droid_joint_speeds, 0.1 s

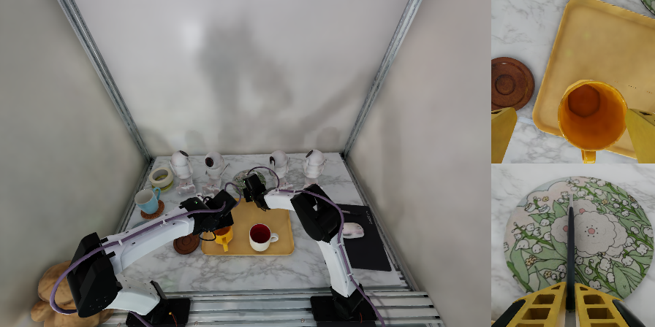R joints 37 127 81 1 16 15, 479 -16 30, 70 17 -69, 23 -97 0, 7. L joints -45 83 63 -54 -24 -58, 258 136 139, 45 10 -89, 27 -96 3, 92. Camera -116 -2 841, 69 1 -72, -1 -100 -2

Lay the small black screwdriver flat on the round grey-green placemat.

[0.00, 0.03, -0.01, 0.02, -0.02, 0.01, 1.00, -0.06, 0.06, 0.04, 0.01, -0.02, -0.08, 0.00]
